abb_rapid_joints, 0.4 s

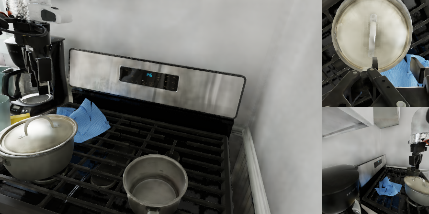R joints -8 -13 -4 -130 -1 115 9, 458 -105 254, -3 3 -100, 35 94 2, 53. Camera 124 -605 474, 83 35 -43, 43 -90 10
MoveAbsJ [-8.5,-13.3,-4.5,-129.6,-0.7,115.2,8.5], vmax, fine, tool0;
g_MoveTo 52.6;

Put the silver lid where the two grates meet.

MoveAbsJ [-9.4,-17.7,-5.0,-136.5,-2.9,119.5,6.8], vmax, fine, tool0;
g_MoveTo 53.6;
